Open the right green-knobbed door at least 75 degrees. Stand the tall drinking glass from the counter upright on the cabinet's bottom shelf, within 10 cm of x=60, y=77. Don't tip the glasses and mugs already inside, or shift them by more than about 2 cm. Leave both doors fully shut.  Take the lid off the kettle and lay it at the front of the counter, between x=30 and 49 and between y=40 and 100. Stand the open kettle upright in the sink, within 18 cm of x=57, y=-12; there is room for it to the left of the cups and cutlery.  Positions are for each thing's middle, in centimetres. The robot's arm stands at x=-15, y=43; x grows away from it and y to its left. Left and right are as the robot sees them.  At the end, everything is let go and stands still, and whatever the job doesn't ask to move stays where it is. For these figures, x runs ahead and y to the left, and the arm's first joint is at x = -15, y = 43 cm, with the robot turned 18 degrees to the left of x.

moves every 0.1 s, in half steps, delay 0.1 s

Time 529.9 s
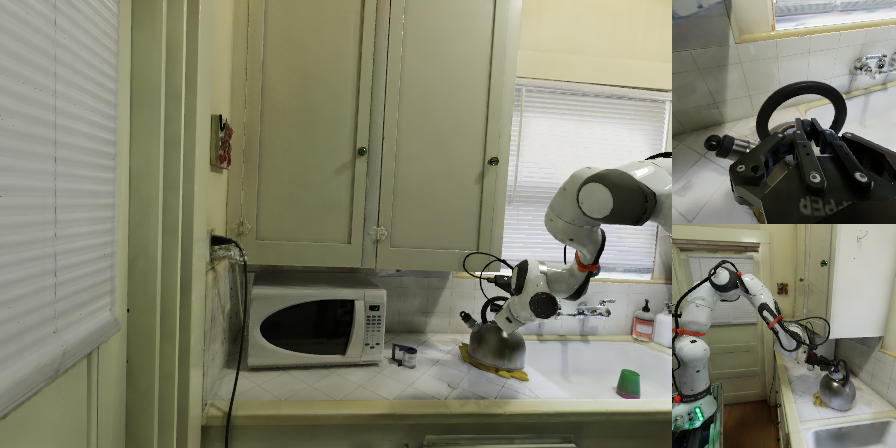C502 R657582543519534592597505478017e645479407

R491508280500508494490
R488562302498508494490
R483604330498508492490
R480632367500506490490
R479648395502506490490
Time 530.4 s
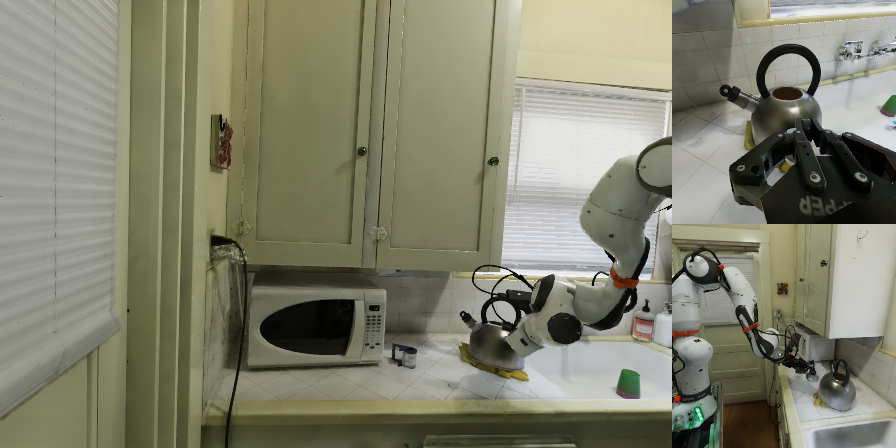C502 R653587513522534591597504475017e657469391

R488642428504506492490
R499630456504506492490
R507598478506506492490
R512570494506506492490
R512538502508506494490
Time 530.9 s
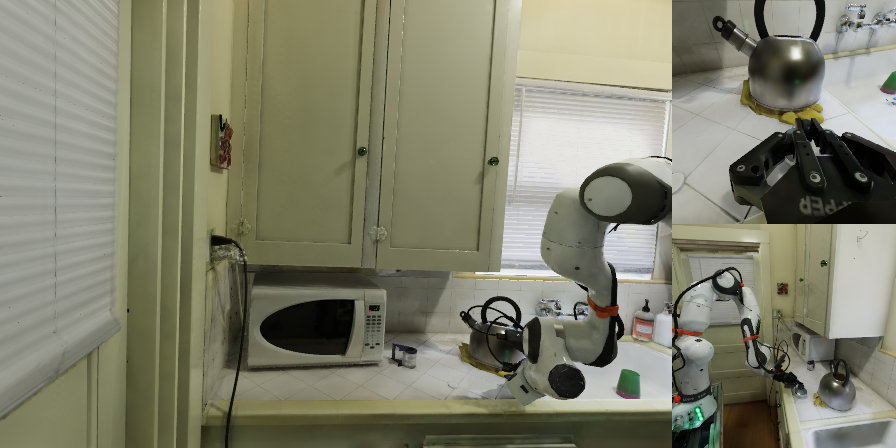C502 R649613499523536590597502474017e636479400

R512518502508504496490
R514504500508504496490
R516506492504504496490
R516506488502504496490
R516508486502504496490
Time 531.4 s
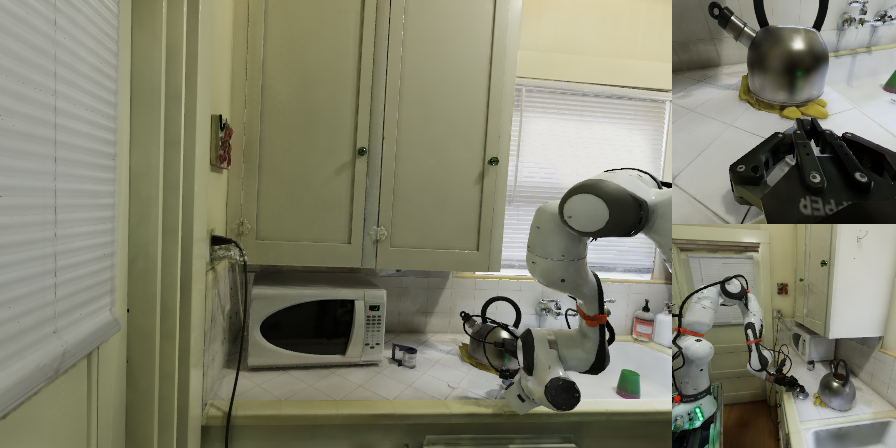C502 R648619501524534591597502474017e629485403

R516508486502504494490
R516508486502504494490
R516508486502504494490
R516508484500504496490
R516508484500504496490
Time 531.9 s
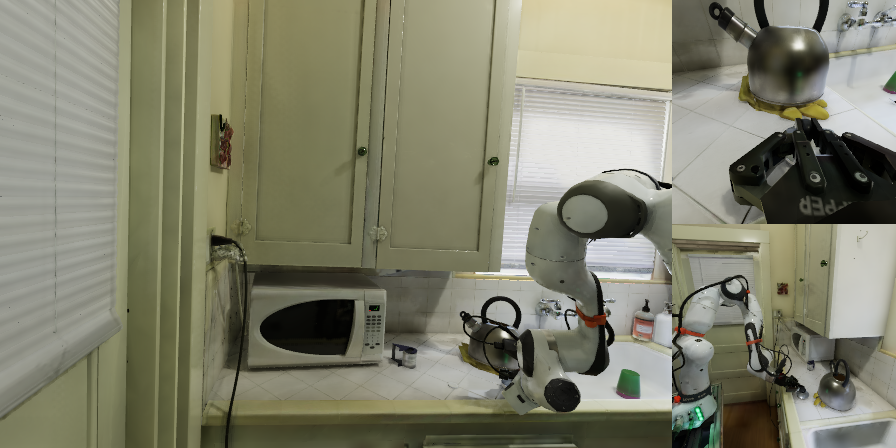C502 R648619501524533591597502474017e628486404

R516506484500504496490
R516506484500504496490
R516506484500504496490
R516506484500504496527
R516506484500504494527
R511492468500504494527
R505470456502504496518
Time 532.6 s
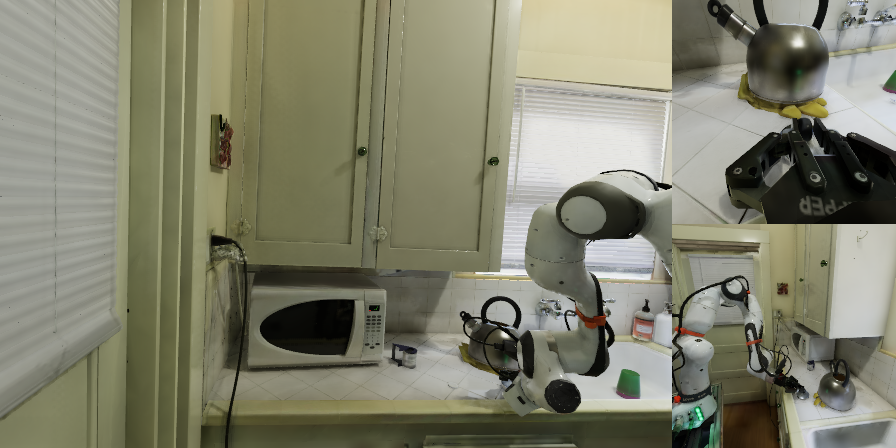C502 R649620500524534591596501474031e628485403

R494420448508508514508
R486372442515512530500
R495346468524520553500
R508338492528526573500
R520346513533528585500
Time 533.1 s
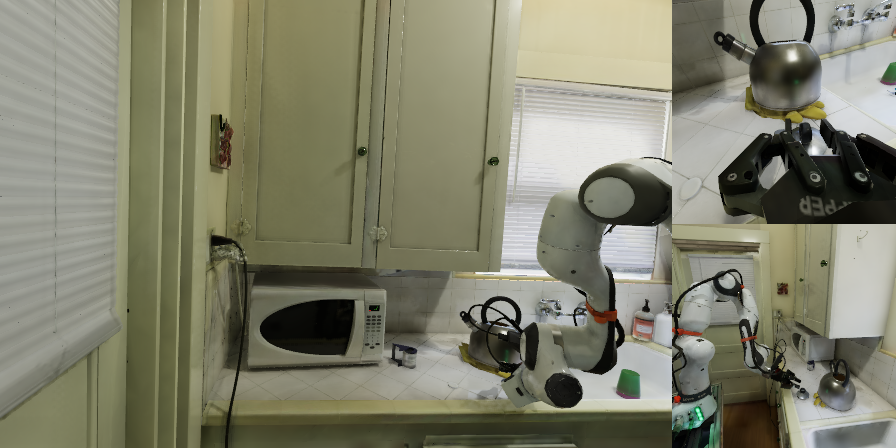C502 R646610496525532591593517468044e635479397

R527356527535530591500
R527368537535528591500
R527378543535528591500
R524386557535526591500
R522394569535526593500
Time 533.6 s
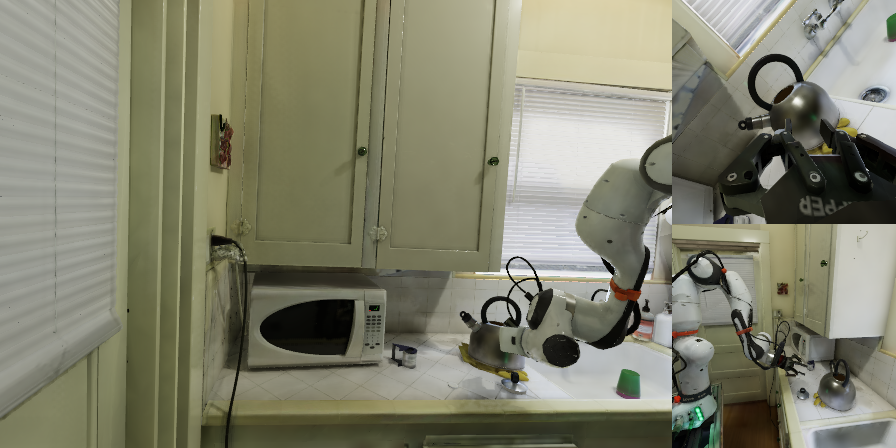C502 R649587505527526593561570463044e655469390

R523408589533524593506
R525418605533524591506
R525432609531522583507
R525446611528522575500
R519466589520516555500
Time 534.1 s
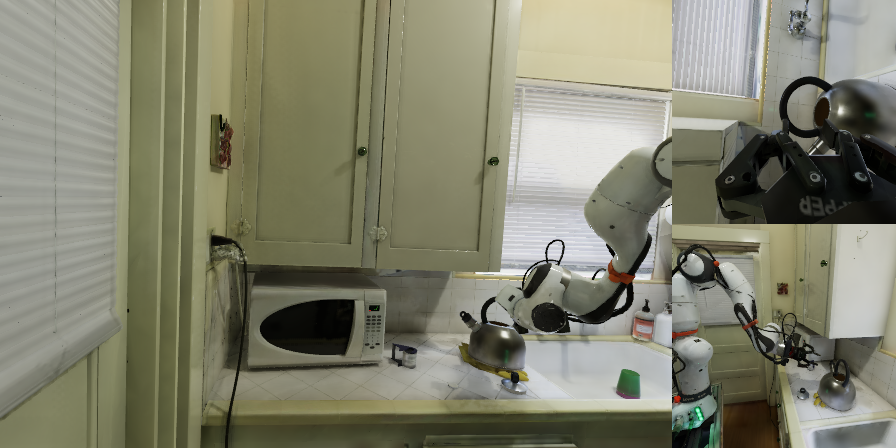C502 R652572520529522593510596474051e661468389

R514482570515512540500
R509494542509506522500
R509498522504504512500
R508498510
R508496504
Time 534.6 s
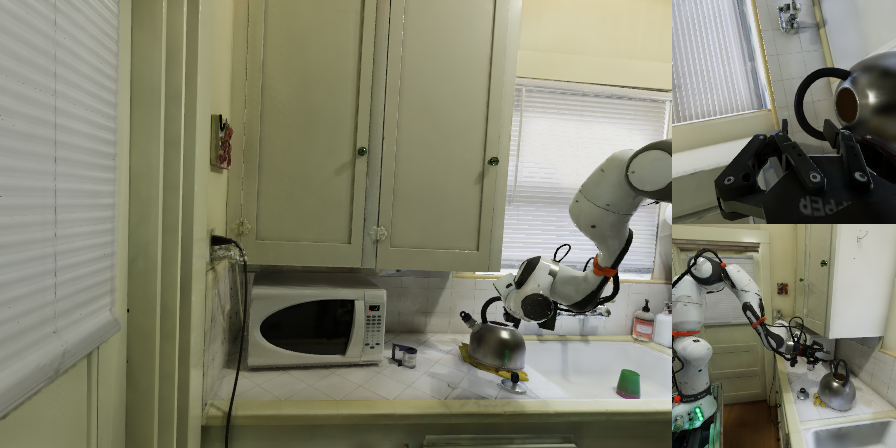C502 R654568532530520593482597485052e655470394

R510494502
R510494502
R508494500
R506494500
R502496498
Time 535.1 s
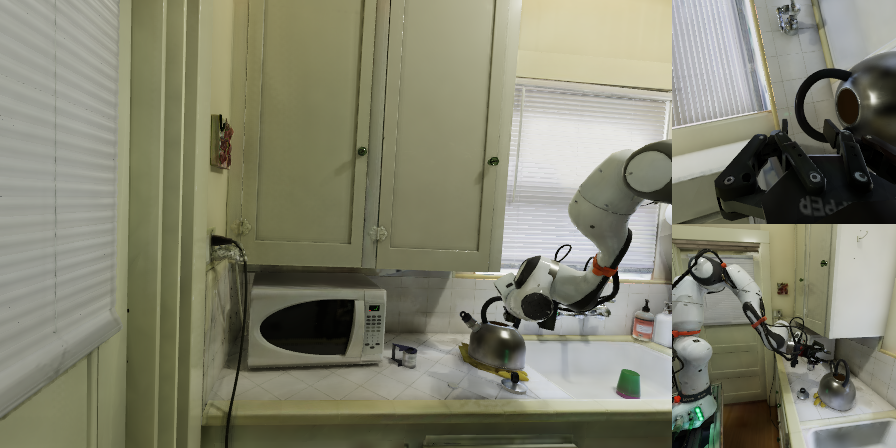C502 R655568533531520593481597485052e654470394

R500496498
R498496498
R498496498
R498496498
R498496498
R498496498
R498498498
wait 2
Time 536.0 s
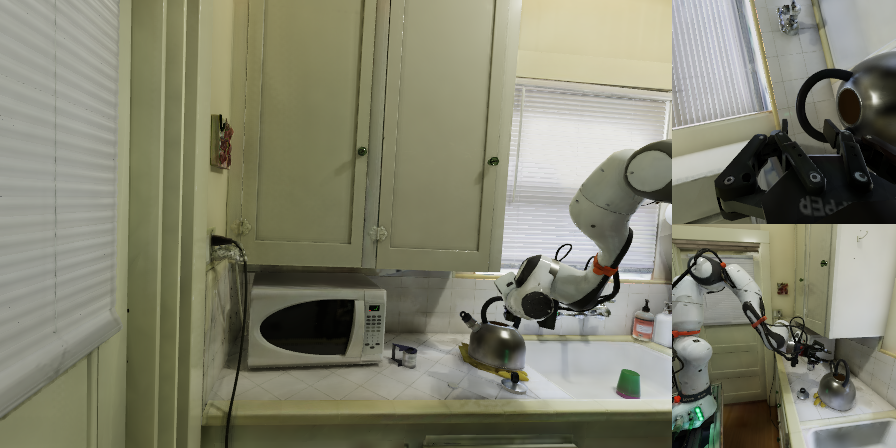C502 R655567533531521593481597485052e655470394

hold
hold
R506506514
R511510532
R520516561
R527524587
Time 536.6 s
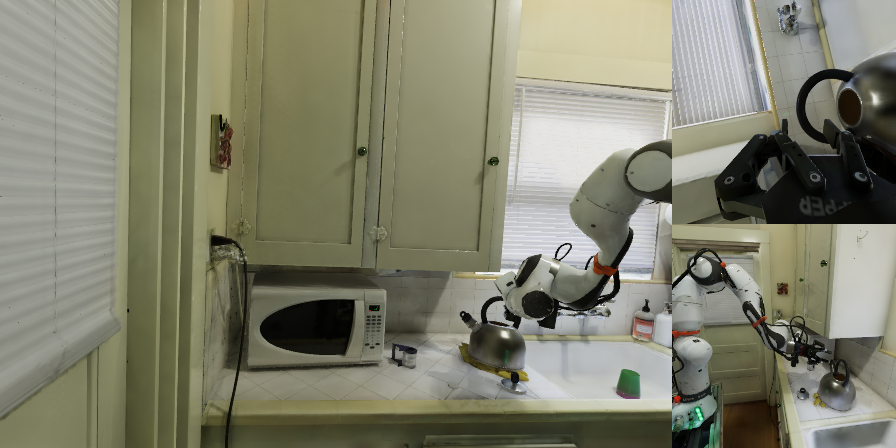C502 R656567533530521593481597484052e654471395

R531532605
R529540611
R519542595
R510540580
R500536556
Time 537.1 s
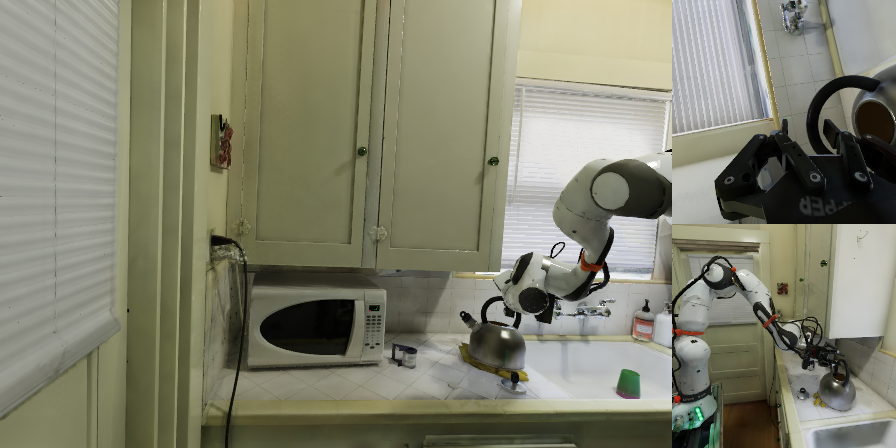C502 R662568547531521593483597484052e648476403

R495528538
R493522526
R495518518
R496518516500498504489
R496518514500498504489
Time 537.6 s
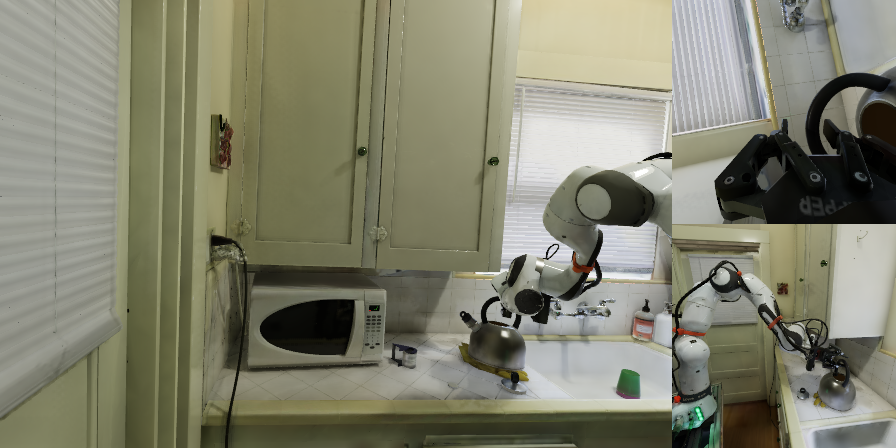C502 R662570551531521593483597484051e644480407

R498516514500500504460
R498512510502500504460
R498508506502500502461
R498502504500500500471
R500496502500500500479
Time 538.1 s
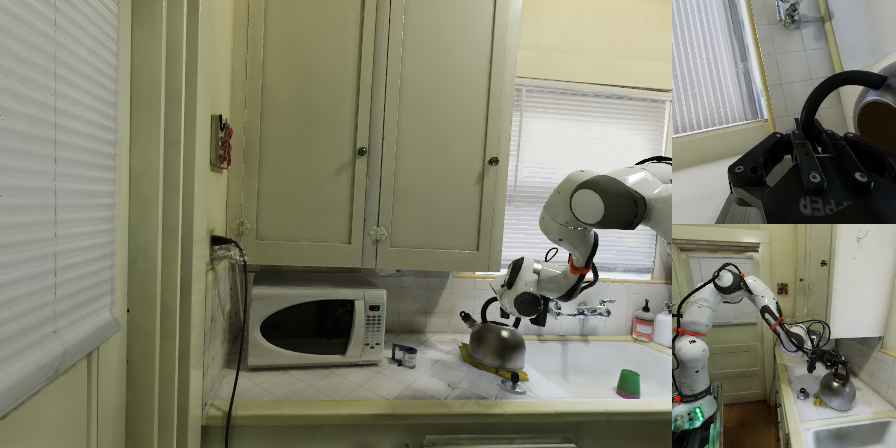C502 R662573553530521593482597484021e643481410

R500496500500500500479
R502488500500500500479
R504478500
R518456499500502500490
R532434499502504500490
R576420496502512498490
R612410493504520496490
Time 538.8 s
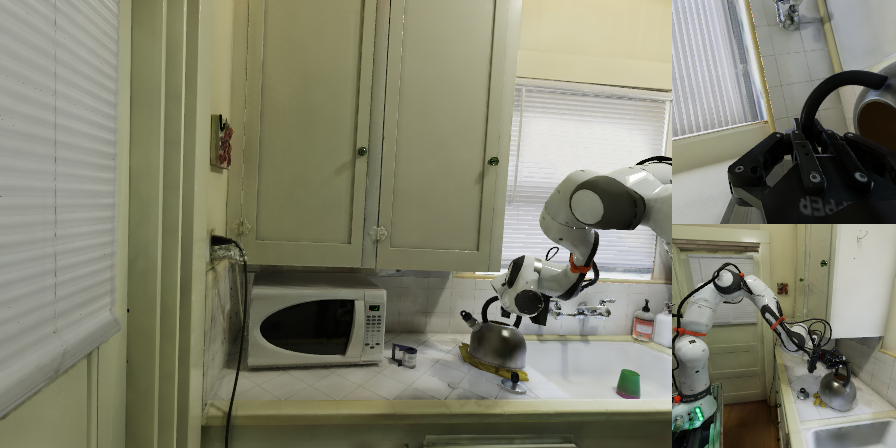C502 R664572554531522592481597483021e644481410

R646414488504528494490
R663424481504534494490
R671444477504536492490
R673460473504538492490
R673470473504540492490
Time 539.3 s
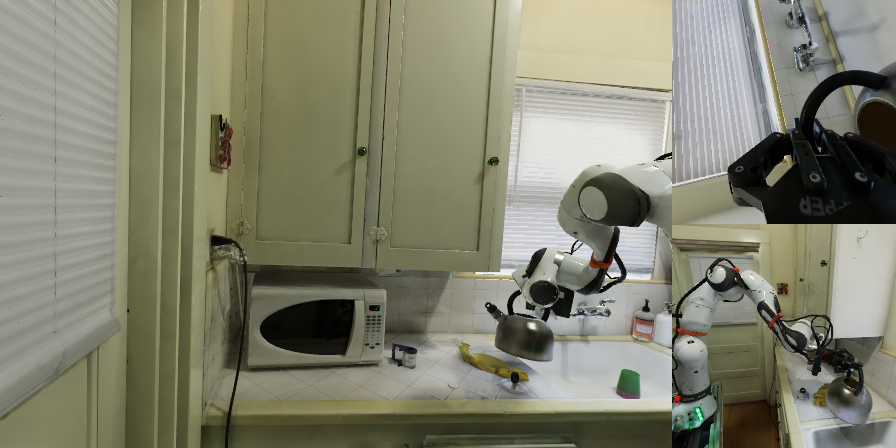C502 R691564553547520586481597488021e650479410

R675476473504542490490
R673486479506540490490
R672490485506540488490
R664508493506536486490
R658522499506534486490
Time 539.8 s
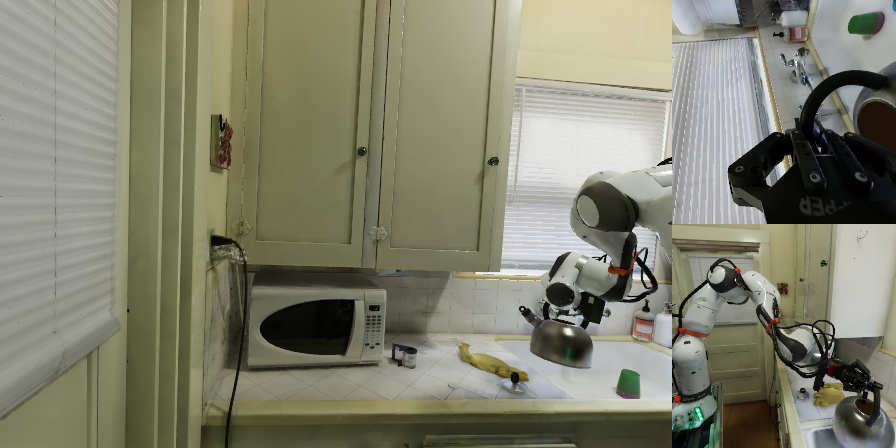C502 R723567547566520573479598493021e653483416

R640544506506528486490
R626564512508524488490e499592588
R607582521510518490490e503602588
R593592525510512492490
R583596529510510492490
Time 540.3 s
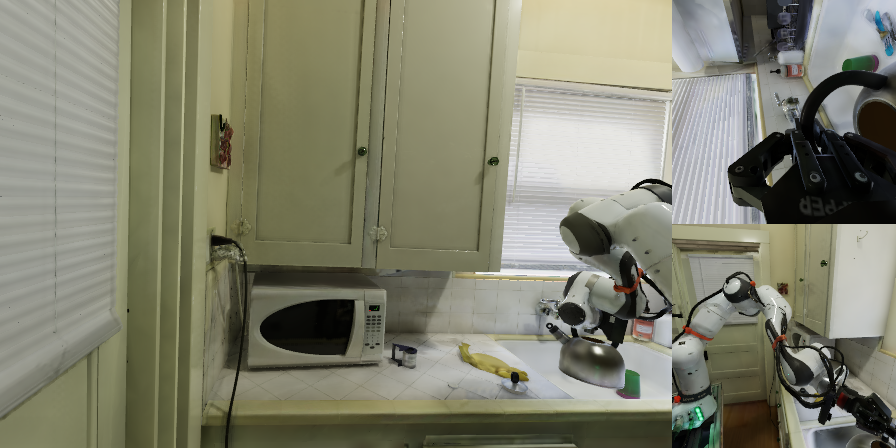C502 R748583544577518562481598494021e655496430

R581594532510508492490
R567580530510506490490
R553566528510506490490
R533542527512504490490
R519524527512504490490
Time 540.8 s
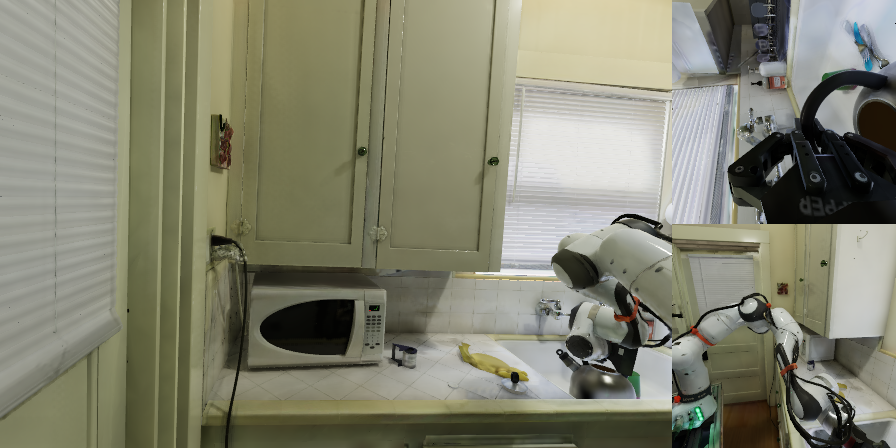C502 R760609545579518559481598494021e660515442

R509500526512502490490
R509484522510502492490
R509472520510504492490
R508474514508504492490
R508478510508504494490
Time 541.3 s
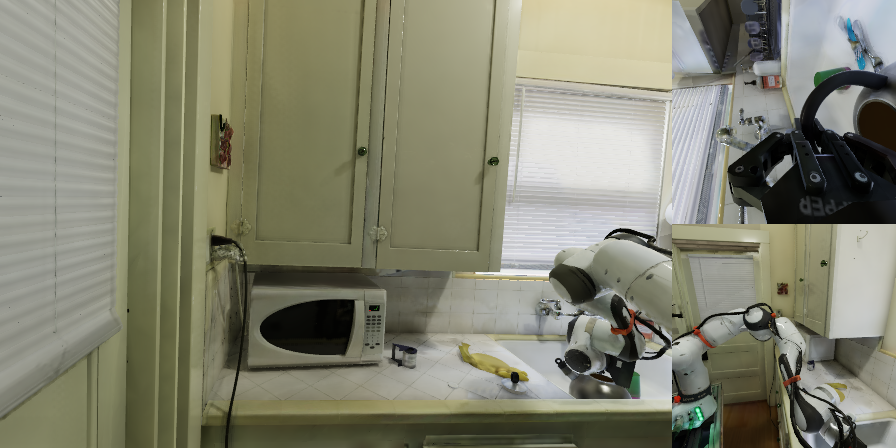C502 R761617547579516559482598496021e661524445

R508484508506504494490
R508488506506504494490
R506494504506504494490
R506498504504504494490
R506500502504504496490
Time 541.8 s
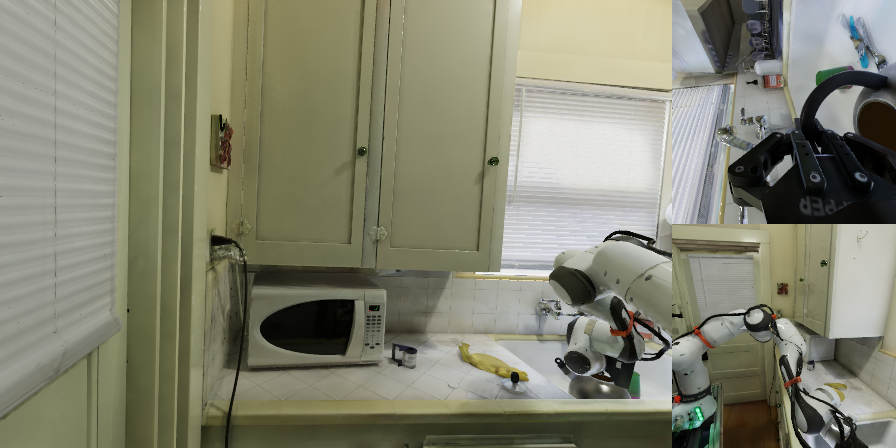C502 R761617548579515560483599497021e661525446

R506500502504504496490
R504500500502504498490
R504500500
hold
hold
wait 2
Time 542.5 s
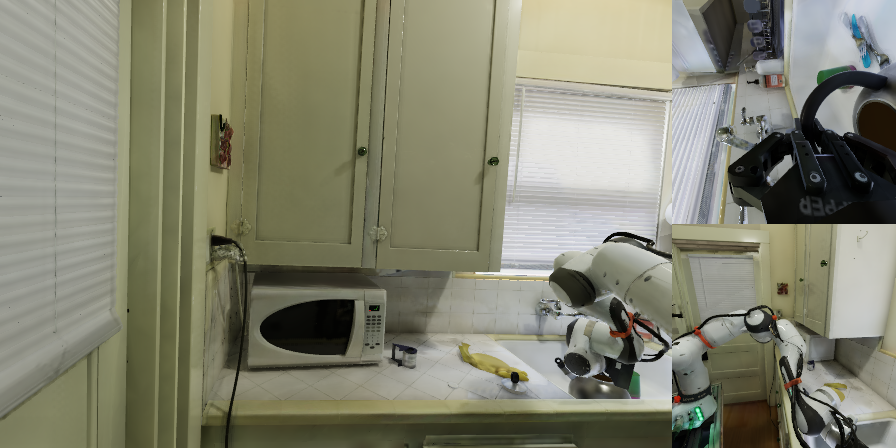C502 R761617548579513560484599498021e661526446

hold
hold
hold
hold
hold
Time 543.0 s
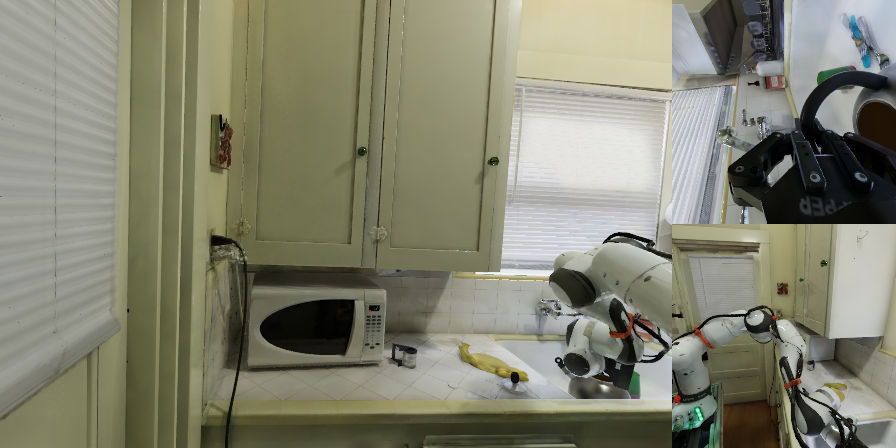C502 R762617548579513559484599499021e661526446

hold
R500498498500502498534
R500498500500502498534
R500498500498502498534
R502490500500500496525
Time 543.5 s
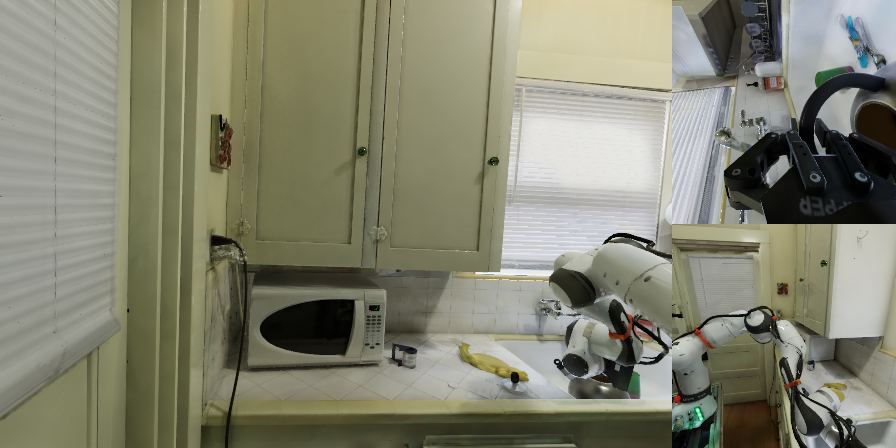C502 R761619548580514559483599500035e661526446

R490482492500500496515
R477480483500500496506
R449458466
R424432450
R416396447
